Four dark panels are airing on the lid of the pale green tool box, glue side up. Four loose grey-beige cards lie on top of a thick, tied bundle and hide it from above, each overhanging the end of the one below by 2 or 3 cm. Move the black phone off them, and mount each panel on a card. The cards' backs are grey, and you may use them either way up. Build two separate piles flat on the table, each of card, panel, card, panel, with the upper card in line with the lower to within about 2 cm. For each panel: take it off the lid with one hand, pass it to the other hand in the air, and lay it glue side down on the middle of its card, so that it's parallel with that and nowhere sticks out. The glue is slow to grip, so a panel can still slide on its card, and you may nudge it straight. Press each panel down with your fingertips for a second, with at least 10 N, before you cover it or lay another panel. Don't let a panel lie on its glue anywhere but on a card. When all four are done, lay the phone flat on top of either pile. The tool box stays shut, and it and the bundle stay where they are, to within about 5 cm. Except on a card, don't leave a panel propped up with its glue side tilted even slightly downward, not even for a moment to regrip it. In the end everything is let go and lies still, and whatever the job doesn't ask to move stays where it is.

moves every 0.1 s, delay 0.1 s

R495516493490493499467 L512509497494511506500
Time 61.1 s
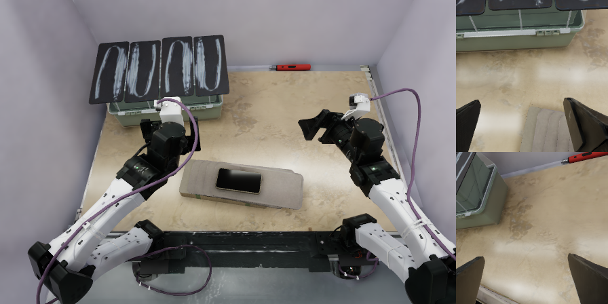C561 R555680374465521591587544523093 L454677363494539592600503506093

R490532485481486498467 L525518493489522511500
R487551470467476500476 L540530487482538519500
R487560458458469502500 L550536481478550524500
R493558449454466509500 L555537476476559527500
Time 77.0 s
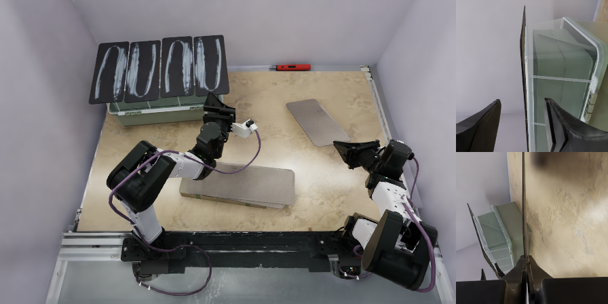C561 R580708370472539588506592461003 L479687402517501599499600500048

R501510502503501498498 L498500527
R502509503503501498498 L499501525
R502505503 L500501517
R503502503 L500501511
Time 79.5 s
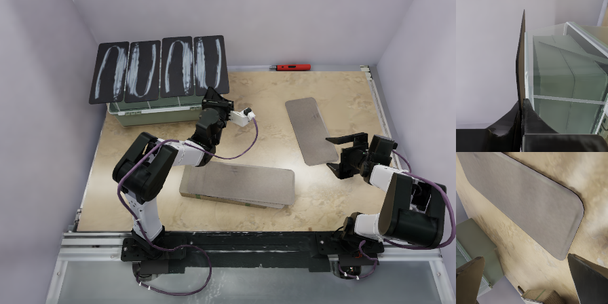C561 R580727371476566571511574434092 L478687412518502598500600498002

R505491477495499499500 L536446480501513450499
R503481477498498500500 L548446474500518438499
R496467489505496502500 L555456471494521430499
R489454502513493503500 L555464471488522426499
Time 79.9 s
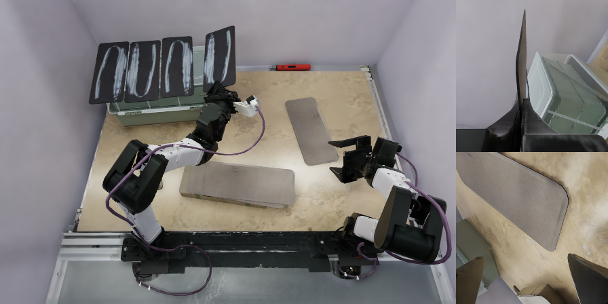C561 R581724367478568570513573433092 L487675408526494596540591495002

R481437519524490504500 L553473474481520425499
R475422530532488504500 L551479475476519425499
R471415535535489506500 L547486477472517425499
R470411536536490506500 L544493478468516426499
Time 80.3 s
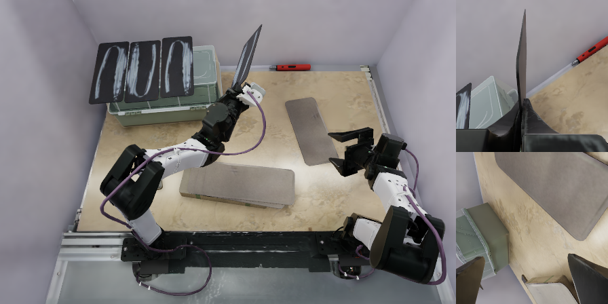C561 R577711371472553580515585450092 L502671402536489593585544472002

R472411535534492508500 L540496481466513427499
R474411534533494509500 L538497482464512428499
R474419534529495511500 L535496484464510428499
R474427533525496511500 L533498485463509429499
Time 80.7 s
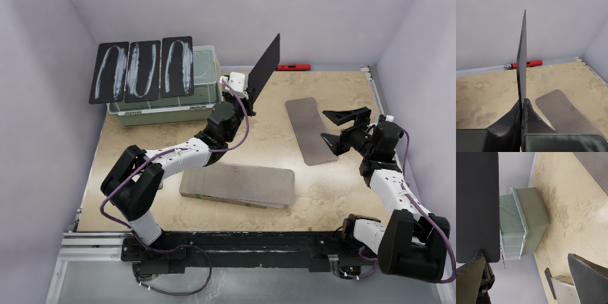C561 R568692379463528588513596475092 L511672398539494592590480461002

R476441534519498510500 L530499487464508431499
R477449535516500509500 L528499488465508433499
R479461535512501507500 L523498489469507441499
R480472534508502506500 L518497490473507448499
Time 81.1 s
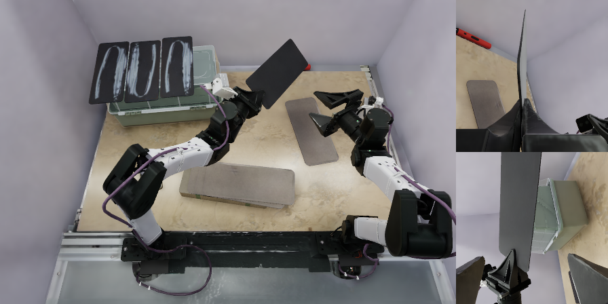C561 R557678390454508588504600494092 L518673396541500591548415478002

R482479531506502504500 L514496490479506458499
R484482529505502502500 L511498491483505466499
R492483521505502501500 L508501492489504478499
R499483514504503500500 L506502493494503487499
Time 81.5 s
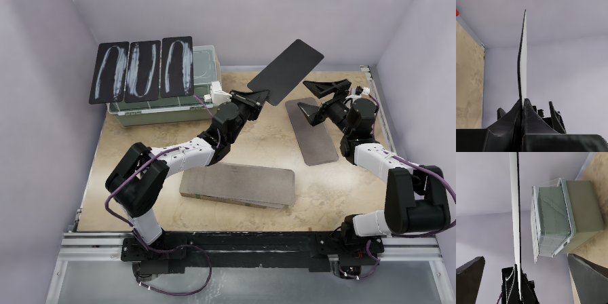C561 R550676398452504588500600496092 L521672395544502590510401497002

R503485508504503500500 L505503493497502493499
R503485506504503500500 L504504494499502497499
R503485505504502500500 L504504494
R502486505504502500500 L504505494
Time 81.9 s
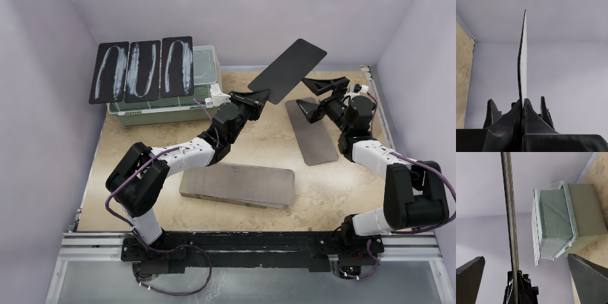C561 R550676399453504588500600496092 L521671395545502589501400501002

R502487504503501500500 L504504495
R501492502 L503503497
R501496500
hold
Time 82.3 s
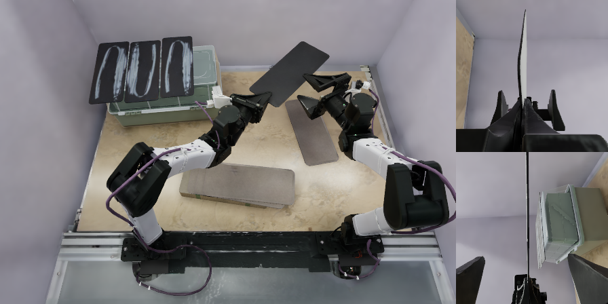C561 R550672401455500589500600500092 L522672393546501589500400501002

hold
hold
hold
R495500504499500500460
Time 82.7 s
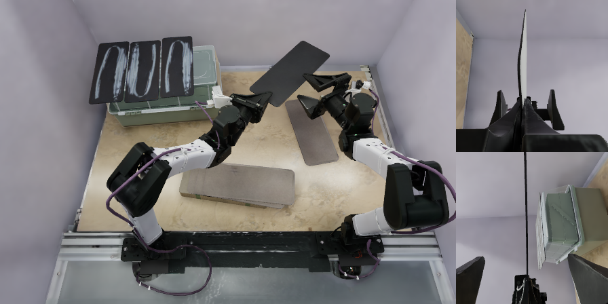C561 R550672401455500589500600500092 L522672393546501589500400501002

R488500509499499500460
R486499511500499499460
R486503512499499499460
R492510509497500499460
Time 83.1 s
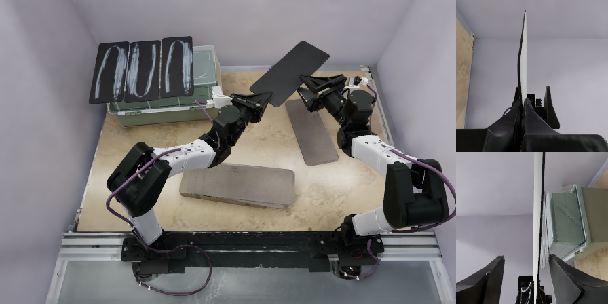C561 R547669402454498589500600502043 L522672393546501589501400501002

R496511507497500499465
R498506504499500499485 L499503500
R498504504500500499495 L499504500
R498502504 L499505500
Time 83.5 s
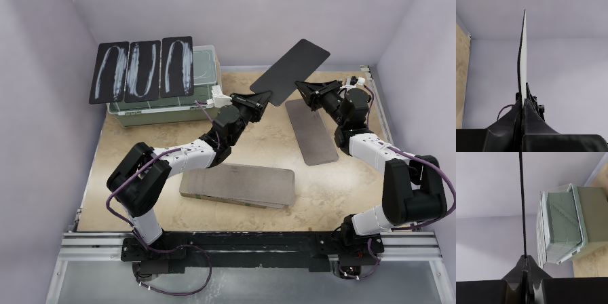C561 R546671403454501589500600499002 L522671393546499589500400499002

R498502503 L499504500
R498502503 L500504500
R499502502 L500504499
L500503499
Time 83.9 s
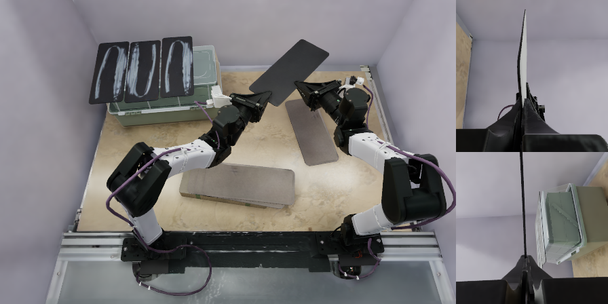C561 R546672404453502588501600498002 L522672393546500589500400500002

L501502499
L501501499
L501501498
R501498501 L501501498
L501501498
L501501498
hold
L501501499
L501501498
L501501499500501500540
L501501499500501500540
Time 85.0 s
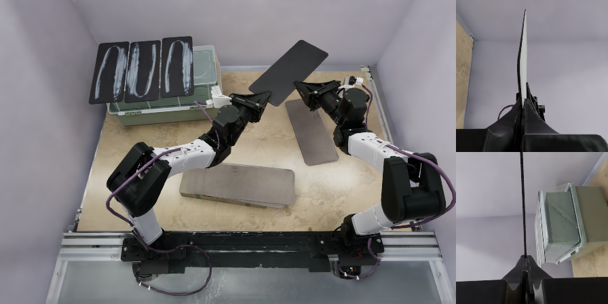C561 R546672404454502589501600498002 L522672393546501589501400501005

L500498500500500499540
R499502498 L499489502502498497510
R498504497497498501499 L498486503503498496505
R498505497497498501499 L498486503503497496500
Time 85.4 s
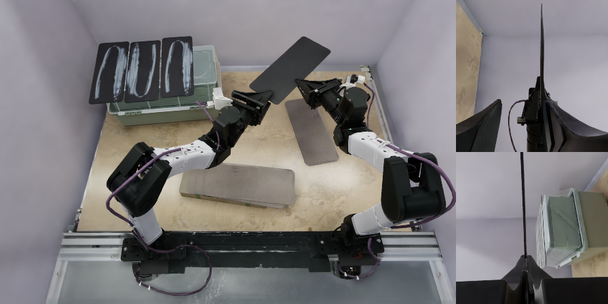C561 R547671405455500589502600501002 L522676392548505588505400503047

R498505497497498501499 L498487503503497496500
R499505498497499501499 L498487503503498496500
R499504498497499501499 L498488503502498496500
R499505498 L498490503502498497500
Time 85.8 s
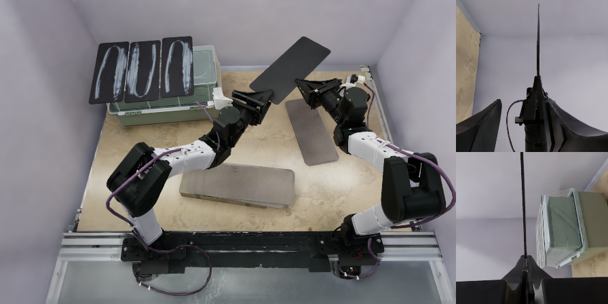C561 R547671405455500589502600501002 L523675392548504588504400502047

R499504498 L492492491
R499503498 L487493478501499499500
R499502498 L479499467506500510500
L474507461511501521500
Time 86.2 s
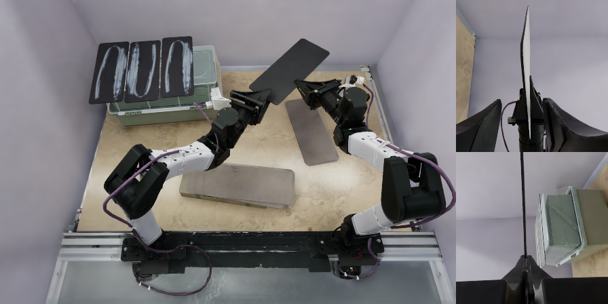C561 R546672405454501589501600499002 L521672390547501588502400500047

R505514500496498491499 L468516470519500539500
R511527501493497482499 L464524478525499552500
R520543500488493472499 L459529490530497564500
R528550498486489465499 L454534499533496571500
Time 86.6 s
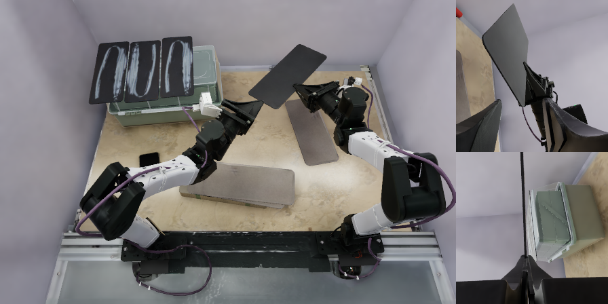C561 R546675404453507588505600495002 L513670380547497588523404485047

R534550495485485464499 L447537511533493575500
R535553491483481464499 L444539516533492578500
R534555485481476469499 L444535518531492579500
R534554481480473472499 L443530519531492579500
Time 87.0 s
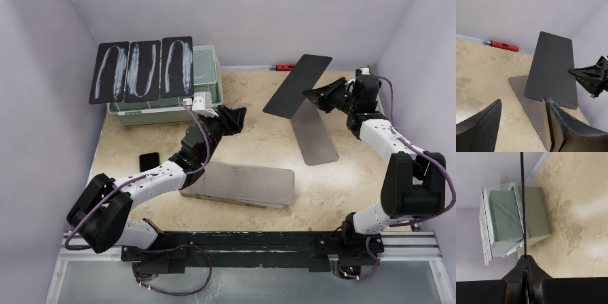C561 R557687405451536580539591484002 L497676382541496591580452463047

R532548476482469479499 L441524521529491579500
R530542472483466484499 L439520521528491579500
R526536471486464490499 L439516519526491580500
R523531471489462496499 L440514518524491581500
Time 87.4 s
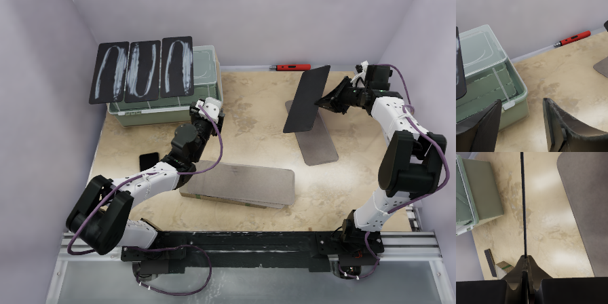C561 R568698404444558559562577482002 L479681389532496595592526470047

R517526473493463501499 L444515514521491579500
R514522476496464506499 L448516512518491578500
R509520482498471508499 L456520508512492569500
R506518488500477509499 L462520505508493561500
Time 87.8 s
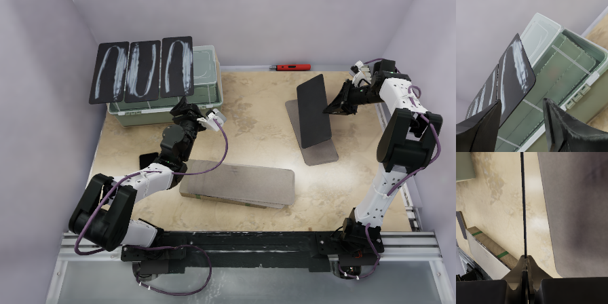C561 R575707402432564535568573497002 L461682394523496597553584491047

R501519488500484509499 L471518502505495549500
R499519489500488509499 L477518500503497541500
R498519491500492508499 L486517499500499528500
R499520493500495507499 L493517499498501518500
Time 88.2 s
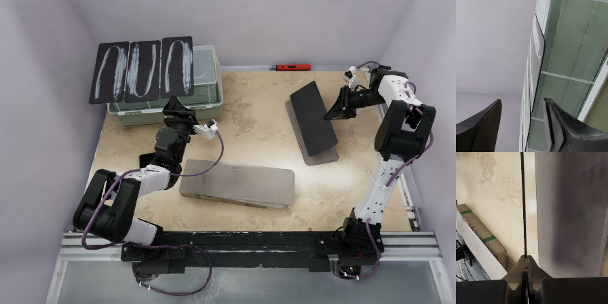C561 R576715400425562524565576508002 L451683396517497598511599501047

R499513495500498506499 L498516499497502510500
R499508495500499505499 L499517499497502506500
R499505495499500505499 L499518499496502504500
R500503494498500505499 L499519499495502503500
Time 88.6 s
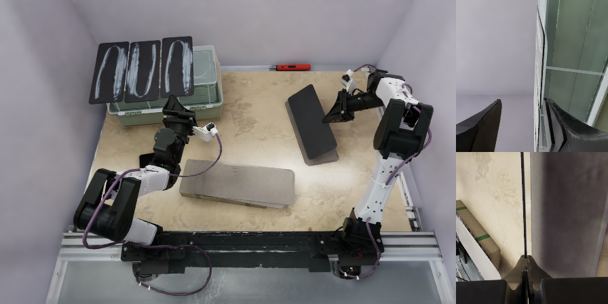C561 R576719400424561522564576511002 L450683396517496598501600504047

R499502494498500505499 L499518499495501502500
R499502493497500506499 L500512499497501501500
R499502493497500505499 L500507500
R499502494497500504499 L500504500
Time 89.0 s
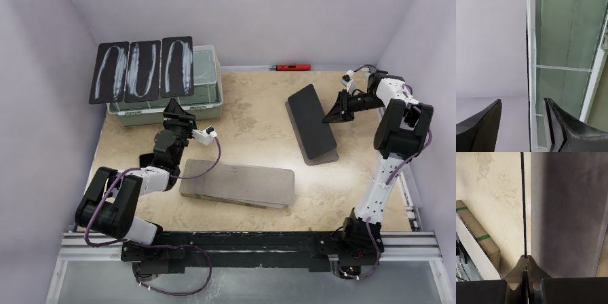C561 R576719400423559523563577512002 L450687395519500598499600500047

R499502495497500503499
R498501497
R499500498
hold
